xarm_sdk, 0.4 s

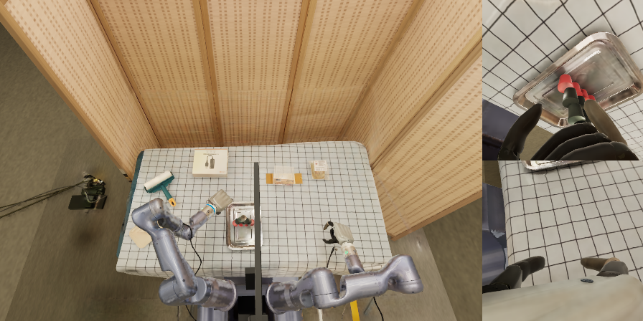R 277 -348 121, 13 63 -77, 98 -20 0, 43, tips -3 92 121, -16 128 142, -25 79 102, -36 78 79, -53 79 71. L 393 140 134, -23 -29 -93, 78 -63 0, 41, tips 35 90 118, 61 124 135, 54 76 86, 61 79 67, 72 81 52. Camera -83 13 1416, 50 3 -86, 3 -100 -2
right.set_servo_cartesian([276.9, -347.6, 121.4, -179.8, -40.0, 78.2])
right.set_gripper_position(353)
right.move_thumb(-3.0, 92.4, 121.3)
right.move_index(-15.5, 128.0, 141.6)
right.move_middle(-25.5, 78.7, 102.4)
right.move_ring(-36.2, 78.3, 78.6)
right.move_little(-52.7, 78.6, 71.1)
left.set_servo_cartesian([393.1, 140.1, 134.0, 180.0, 21.8, 51.1])
left.set_gripper_position(349)
left.move_thumb(35.5, 89.9, 118.4)
left.move_index(60.7, 124.1, 134.7)
left.move_middle(53.6, 76.4, 85.7)
left.move_ring(60.8, 79.2, 67.3)
left.move_little(71.5, 81.3, 51.8)

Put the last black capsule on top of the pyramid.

right.set_gripper_position(395)
right.move_thumb(-2.9, 92.8, 120.8)
right.move_index(-15.6, 127.3, 141.5)
right.move_middle(-25.4, 78.7, 102.3)
left.set_servo_cartesian([410.3, 186.5, 136.4, 180.3, 17.5, 48.1])
left.set_gripper_position(409)
left.move_thumb(35.3, 90.2, 118.0)
left.move_index(60.7, 123.5, 134.6)
